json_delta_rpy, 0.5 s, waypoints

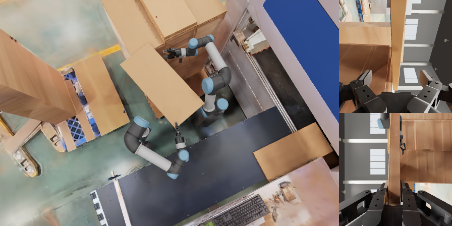R 19 -52 415, -97 22 0, 0 0 -100, 18. L -601 115 410, -33 -95 0, 0 0 100, 85. Camera 196 -194 1941, -18 8 -98, 42 91 0

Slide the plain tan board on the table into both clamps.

{"right": {"position": {"x": 0.0, "y": 0.2, "z": 0.0}, "rotation": {"roll": 0.1, "pitch": -0.1, "yaw": 0.0}, "grip": 0.00}, "left": {"position": {"x": -35.8, "y": -70.9, "z": 1.2}, "grip": 0.53}}
